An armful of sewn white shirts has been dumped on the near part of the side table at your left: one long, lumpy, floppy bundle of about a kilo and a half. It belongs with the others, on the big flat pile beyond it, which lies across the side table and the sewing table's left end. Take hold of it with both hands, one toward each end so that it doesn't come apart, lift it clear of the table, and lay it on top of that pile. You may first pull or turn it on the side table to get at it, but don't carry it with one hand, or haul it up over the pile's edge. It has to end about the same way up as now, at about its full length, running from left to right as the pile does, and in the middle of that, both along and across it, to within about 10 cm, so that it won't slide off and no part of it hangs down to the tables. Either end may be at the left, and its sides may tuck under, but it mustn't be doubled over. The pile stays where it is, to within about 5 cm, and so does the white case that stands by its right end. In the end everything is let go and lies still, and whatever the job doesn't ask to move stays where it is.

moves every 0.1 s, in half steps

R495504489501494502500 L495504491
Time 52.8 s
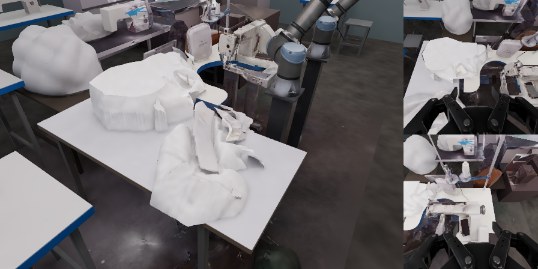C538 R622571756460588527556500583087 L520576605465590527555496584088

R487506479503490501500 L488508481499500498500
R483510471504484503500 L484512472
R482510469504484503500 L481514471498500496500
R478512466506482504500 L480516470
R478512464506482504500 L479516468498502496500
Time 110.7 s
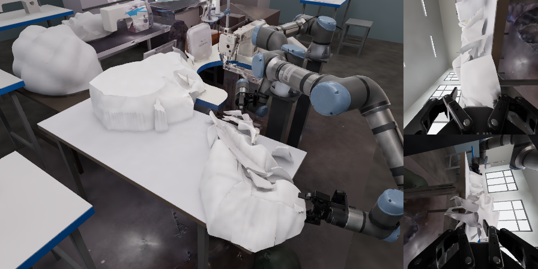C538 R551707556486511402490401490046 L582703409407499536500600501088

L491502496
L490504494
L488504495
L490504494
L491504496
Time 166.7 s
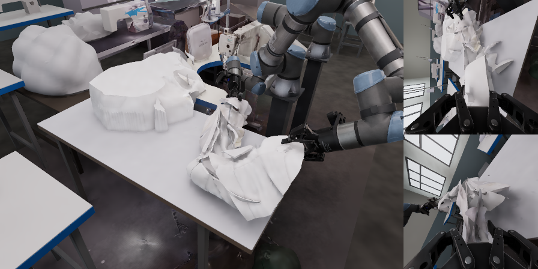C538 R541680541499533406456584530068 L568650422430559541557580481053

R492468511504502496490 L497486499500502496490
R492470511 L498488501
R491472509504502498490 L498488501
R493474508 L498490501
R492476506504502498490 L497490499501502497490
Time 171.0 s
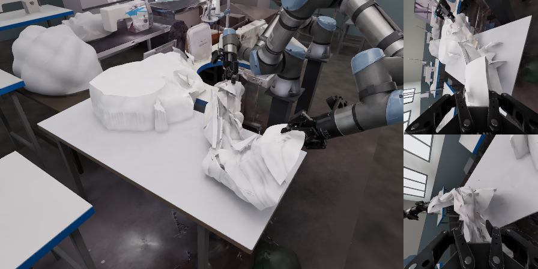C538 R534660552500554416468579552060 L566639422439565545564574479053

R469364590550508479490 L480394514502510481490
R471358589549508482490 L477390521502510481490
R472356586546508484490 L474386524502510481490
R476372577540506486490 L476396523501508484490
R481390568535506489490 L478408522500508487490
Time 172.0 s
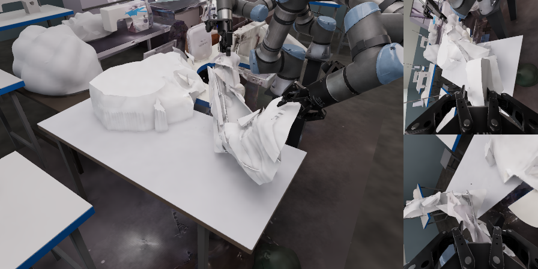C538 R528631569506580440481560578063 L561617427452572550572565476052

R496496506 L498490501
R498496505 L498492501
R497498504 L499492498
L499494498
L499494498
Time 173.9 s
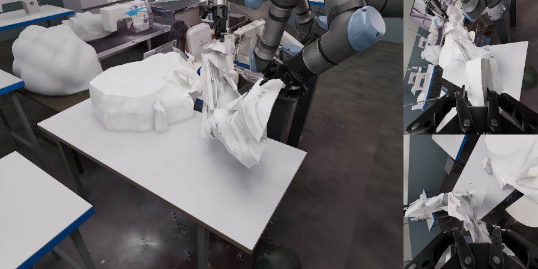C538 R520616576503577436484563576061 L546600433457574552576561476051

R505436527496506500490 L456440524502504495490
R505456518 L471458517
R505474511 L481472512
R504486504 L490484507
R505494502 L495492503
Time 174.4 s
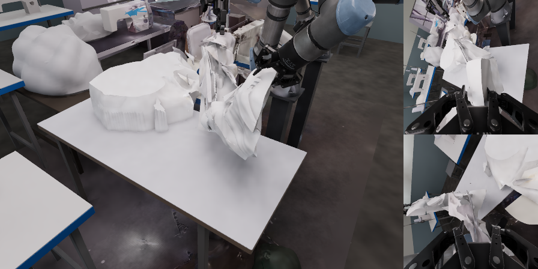C538 R520609579501576435486564576059 L542594435460574553576559475051

R504496500 L496496502
hold
hold
hold
hold
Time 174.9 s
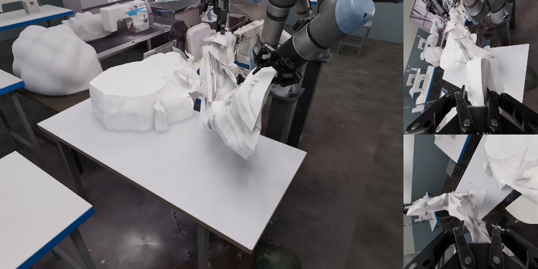C538 R521609579501576435486564575058 L542594435460574553577559475051

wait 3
R497484508498502501490 L493480508498502501490
R497468517 L483460515
R495438534497506499490 L464422531498506501490
R492412551496510500490 L447392547496510500490
R492416551496510500490 L447398547496510500490
R492428547497510499490 L452414542496508500490
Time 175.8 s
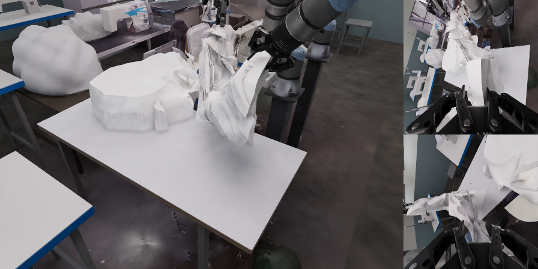C538 R520600584499575434489566575058 L536583440462575554576559472051

R492446538497508499490 L460434536497506499490
R494460532498506501490 L466450531
R494466528 L469458527498504501490
R494470528498504501490 L471462526498504501490
R493472526 L470464524498506501490
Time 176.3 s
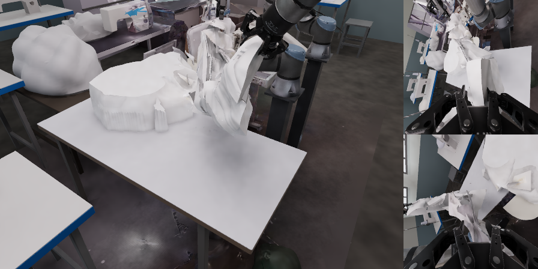C538 R519594589497574433491566574058 L531575444463576554575559469051

R494474523497504499490 L473468522
R493478526 L471472523
R493482526497506499490 L468478525497504499490
R492486529498506501490 L466480526
R490488530498506501490 L463482528497504499490
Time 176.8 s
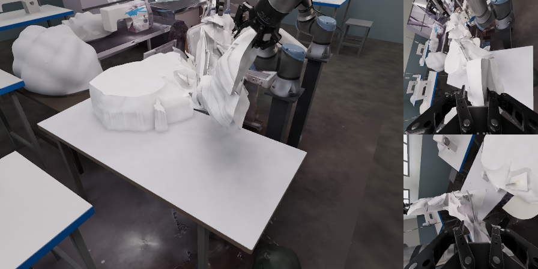C538 R518591592496574432493567574058 L527571448464576554574558467051

R490492530500506500490 L463482528
R490494530500506500490 L463484528498504501490
R490494530500506500490 L463484528
R492494529500506500490 L464486527498504501490
R490496530498506501490 L464486527
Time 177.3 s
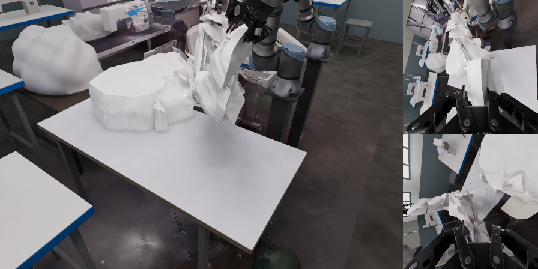C538 R517590596494573432494568574058 L522569452465577554574558465051

R490496530497506499490 L463488528498504501490
R490498530497506499490 L463488528
R490498530497506499490 L461488529497504499490
R489498528500506500490 L461488529
R488496529500506500490 L461490529499504498490
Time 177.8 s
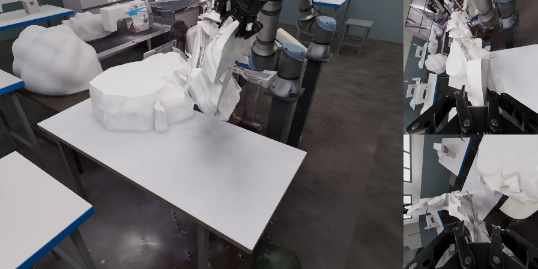C538 R515590601492573432497568573058 L516567457467577554573557463051

R488496529500506500490 L461490529
R489496528 L464490527500504500490
R489498528498506501490 L463490528
R489498528 L463490528498504501490
R488500529498506501490 L461490529
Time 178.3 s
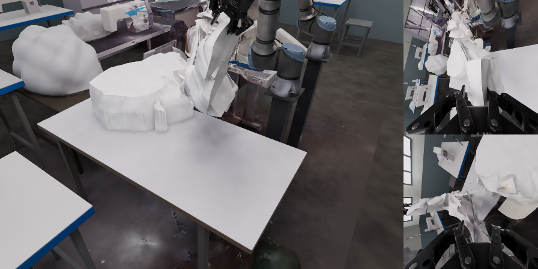C538 R514589604490572432498569573058 L511566460468577555572557462051

R488498529 L461490529
R488498529499506498490 L461490529498504501490
R488498529 L461492529
R488500529499506498490 L461492529
R488500526 L463492528498504501490
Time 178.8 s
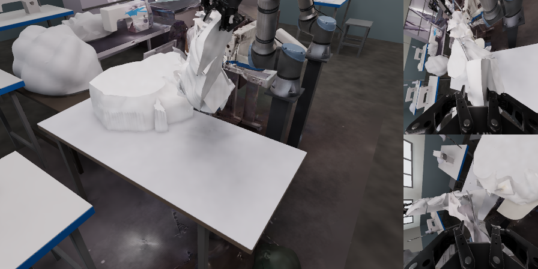C538 R512589609488572431501569572058 L504565465469578555572557460051

R488498524498506501490 L463492528
R488498524 L463492528
R488500526498506501490 L461492529497504499490
R487500527 L461492529
R487500527 L459494530
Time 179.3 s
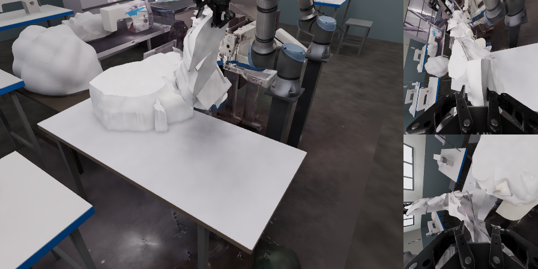C538 R510589612486571431502570572058 L499564469470578555571557458051

R487500527499506498490 L459494530498504501490
R487500527 L459494530
R488500524499506498490 L462494526
R486502525 L463494528498504501490
R486502525498506501490 L463494528
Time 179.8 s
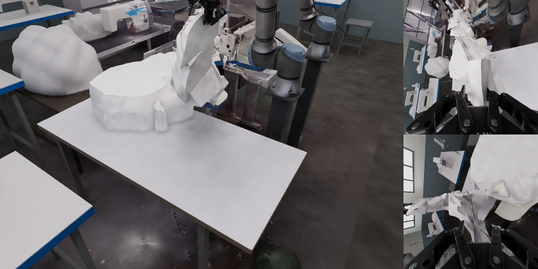C538 R509589616485571431504570571058 L494563473471578555570556457051

R486504525 L463494528
R484504526 L461496529499504498490
R486506525498506501490 L461496529
R486506525 L459496530
R486506525499506498490 L459500530500504500490
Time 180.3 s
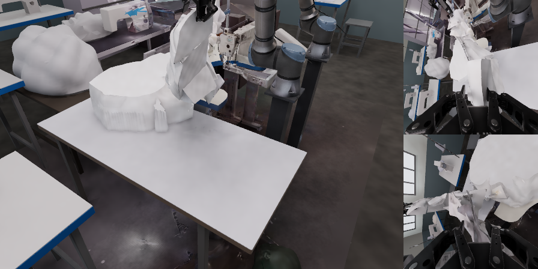C538 R506589620482570431506571571058 L487562478472579555570556455051

R486506525 L462500526
R486506525499506498490 L463500528
R486506525 L463500528
R484506526 L461500529
R484504526500506500490 L459500530501498502490
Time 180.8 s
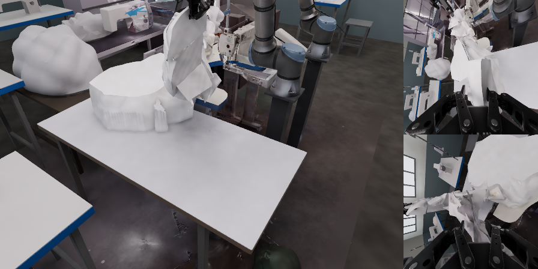C538 R505589624481570431508571570058 L482561483473579555569556454051

R483504524 L459500530
R483504524 L459500530
R481504525498506501490 L460498531501496502490
R483504524 L463498530
R483504524 L463498530
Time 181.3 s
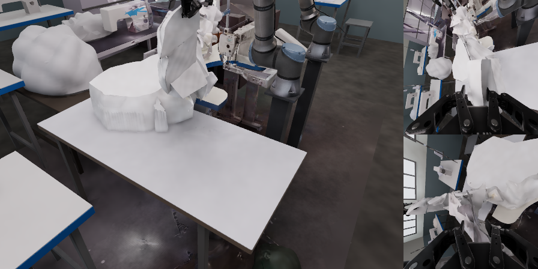C538 R502589627479570432509571570057 L477561487472579555569556455051

R485506523499504498490 L463498530
R485506523499504498490 L462498531501496502490
R483504524500506500490 L463498532
R483504524 L461500533
R483504524500506500490 L461500533501496502490
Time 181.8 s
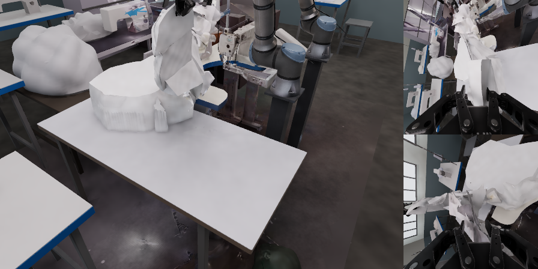C538 R500590631477569432511572569057 L471561492470578555570557456051

R481504525 L461500533
R483504524500506500490 L463498530
R483506524 L463498530501498502490
R483506524 L464498531502498504490
R483506524498504501490 L463498532
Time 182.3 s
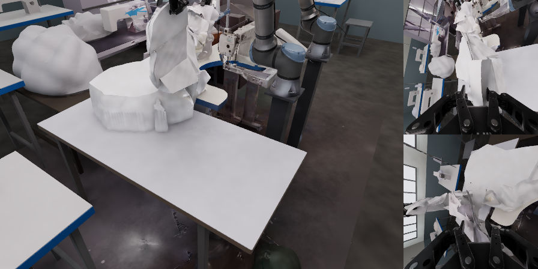C538 R498590634475569432513572569057 L465561497469578555570558457051

R481504525498506501490 L463500532504496503490
R481504525 L461498533
R481504525 L461500533
R481504525499506498490 L461498533
R482504522 L464500531501496502490
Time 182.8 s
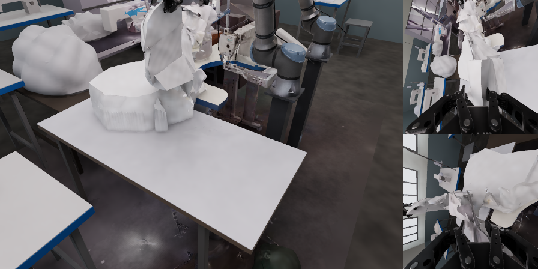C538 R495591638473569432514572568057 L460561502468577555570559459051

R482504522 L463500530
R482504522499504498490 L463502530
R482504522500504500490 L463500532
R482504522498506501490 L463498532501498502490
R482506522 L461500533
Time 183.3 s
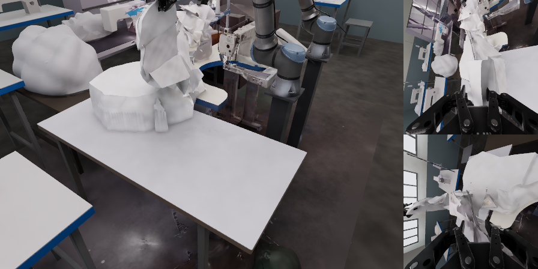C538 R493591641472569433516572567056 L454561506466577555570559460051

R480504523 L461500533501496502490
R481506525500506500490 L461502533
R482504522 L463502530
R482504522 L464500531503496501490
R482504522500506500490 L464500531
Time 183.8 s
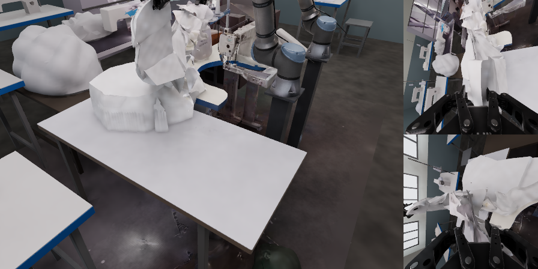C538 R491591644470568433517573566056 L449560511465576554571560461051

R482506522 L463500532
R480506523 L461502533502498504490
R480506523498506501490 L460504531502498504490
R480504523 L460504531
R480504523 L461504533503496501490
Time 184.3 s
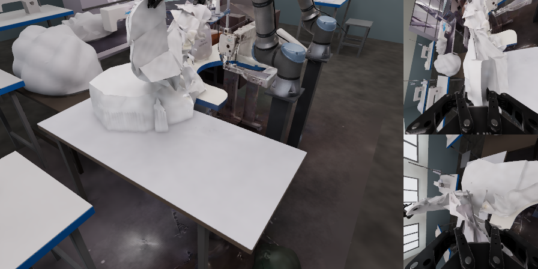C538 R488592648468568434519573566056 L443560516464576554570561463051

R482504522499504498490 L463502530
R482504522499504498490 L462504531
R482504522499506498490 L462504531503496501490
R482506522 L462502531
R480506523 L461500533
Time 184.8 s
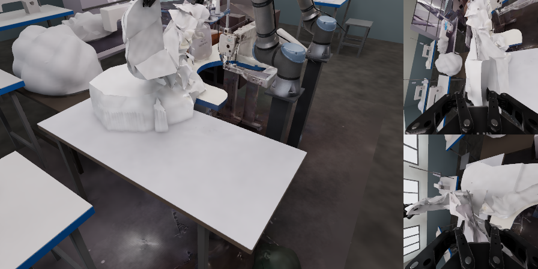C538 R486592651467568434521573565055 L439560520463575554571561464051

R480506523500506500490 L461502533501496502490
R480504523 L461504533
R480504523500506500490 L461504533
R480504522 L463504530501498502490
R480504522498506501490 L462504531502498504490
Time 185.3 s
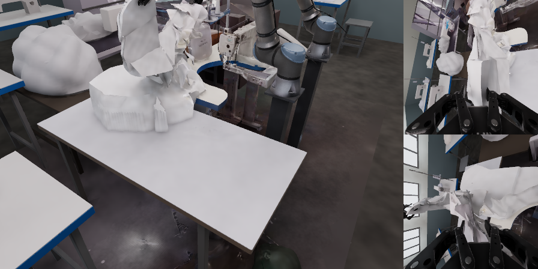C538 R483592654465567435522573564054 L433560526461575554571562466051

R480504522 L462502531
R480506522 L463502532504496503490
R480504522500504500490 L461504533
R480504522500504500490 L461504533
R480504523500506500490 L461504533503496501490
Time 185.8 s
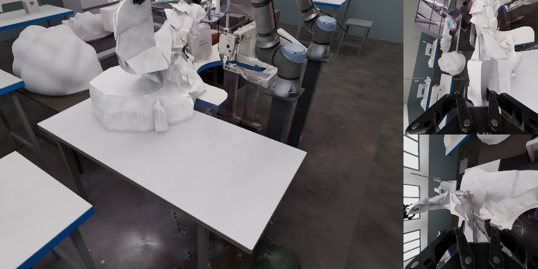C538 R480592657463567435523574563054 L427560531460574554571563467050

R480506523 L461504533
R482506522 L462500531
R481506521500504500490 L462500531501496502490
R480506522498504501490 L462500531501496502490
R480506522 L463500532502494504490
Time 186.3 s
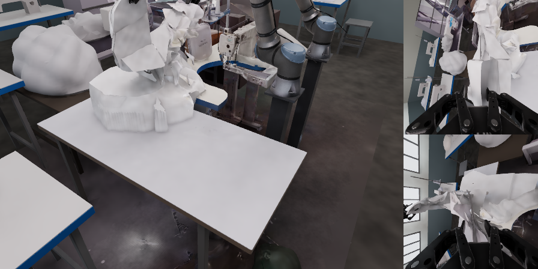C538 R478593660462567436525574563053 L422560536458573554571563469050

R480506522498506501490 L463500532502494504490
R480504522 L461502533502494504490
R480504522 L461504533502494504490
R480504523500504500490 L461504533501494502490
R480504522 L464504531
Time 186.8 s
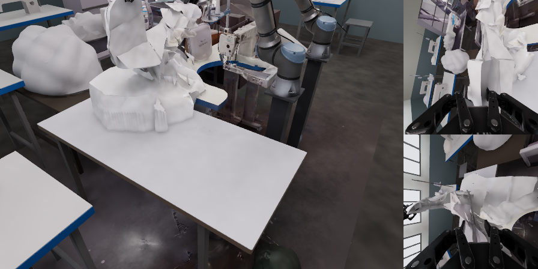C538 R475593663460566436525575562052 L417560541455572553571565472050

R480506523499504498490 L464504531501496502490
R480506522 L464504531501496502490
R480506522499506498490 L463502532501494502490
R480506522 L461500533502494504490
R480506522 L461500533502494504490
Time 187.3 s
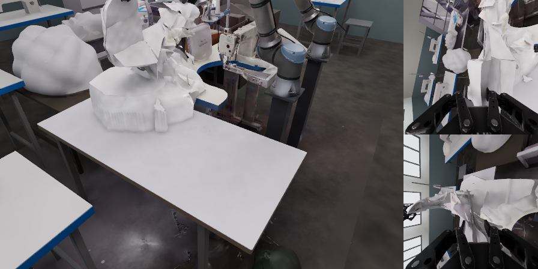C538 R472594666459566437527575561052 L412560546454572552571565474050

R480506522500506500490 L461502533502494504490
R480506523 L461502533
R481506521 L464504531
R480506522500504500490 L464504531501496502490
R480506522 L463502530501494502490
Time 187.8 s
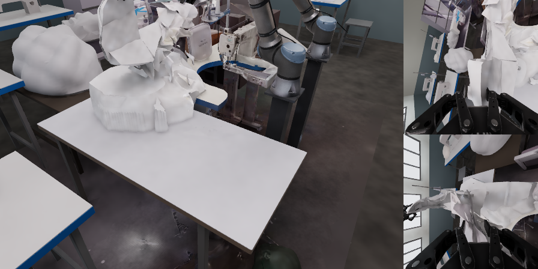C538 R469594669458566438528575560052 L406560551452571552571566476050

R480506522500504500490 L463502532501494502490
R480506522500506500490 L463502532501494502490
R478506522 L461502533501494502490
R478506522 L461502533500494504490
R478506522498506501490 L461502533500494504490
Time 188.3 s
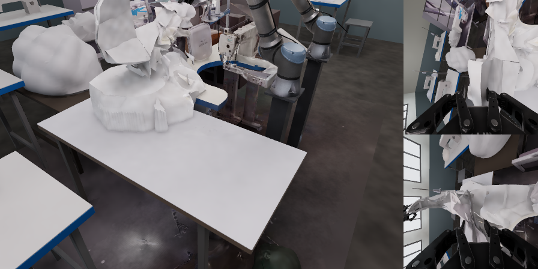C538 R466594672456566439529575559052 L401560556449570550571567479050

R480506522 L463500530
R480506522 L464502531
R479506520 L464500531501496502490
R479506520500504500490 L463502532501494502490
R479506520 L463502532501494502490
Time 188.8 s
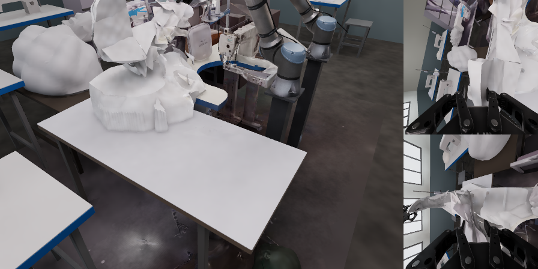C538 R463595675454565439530575558051 L396561561447569549571568481050

R479506520499506498490 L461502533501494502490
R478506522 L461502533502494504490
R478506522 L461502533502494504490
R480506522500504500490 L464500531502494504490
R480506522 L464500531
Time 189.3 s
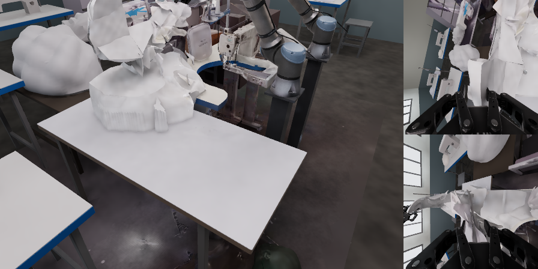C538 R460595678453565440532576557051 L391561566445568548571569483050

R480508522500504500490 L464500531
R479508520 L464502531501496502490
R479508520500506500490 L464502531499494503490
R479506520 L466502531499494503490
R480506519 L467502528499494503490
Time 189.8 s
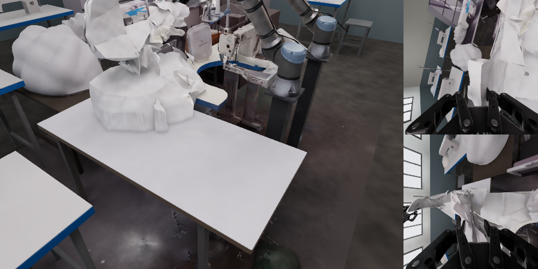C538 R457596681452565441533576557051 L386561571443568547571569485050

R482506518500504500490 L471502526
R483506515 L473502522
R485506514499504498490 L474500520501496502490
R487506513 L478500518
R490506512 L480500514
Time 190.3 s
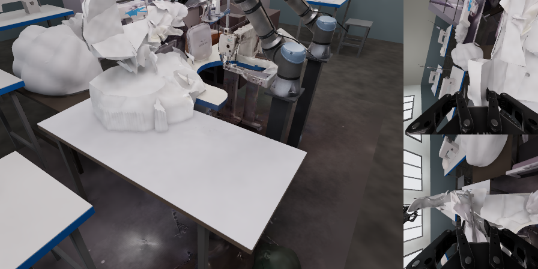C538 R455596683451565442534576556051 L382561575442567546570570487050

R489506510 L482500513
R491506509 L484502513
R491506509 L484502513501498502490
R491506509500502500490 L485502510
R493504508 L487500509
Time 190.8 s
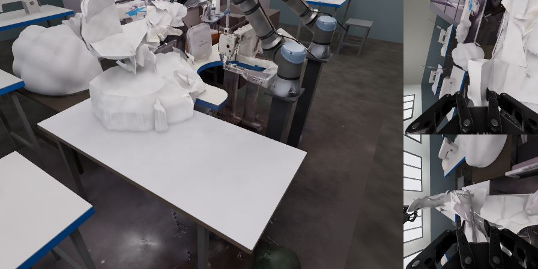C538 R454596684450565442534576556051 L380561577442567546570570488050

R493504508 L487500509
R493504508 L488500508
R494504505 L488500506499498503490
R494504505 L489502505
R494506505 L491502505
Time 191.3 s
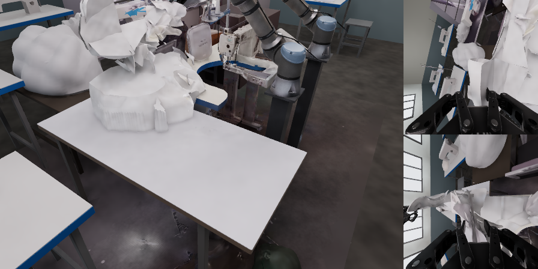C538 R453596685450564442534576555051 L379561578441566546570570488050

R496506504 L491502505
R496506504 L491502505
R496506504500502500490 L491502505
R496504504 L491502505
R496504504 L491500505
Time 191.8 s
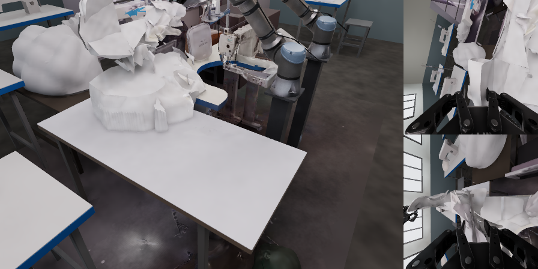C538 R452596685450564442534576555051 L378561579440566545570571488050

R495504507 L491502505501498502490
R496504506 L491502505
R496504504 L491502505
R496504504 L493502504
R497504504 L494504501
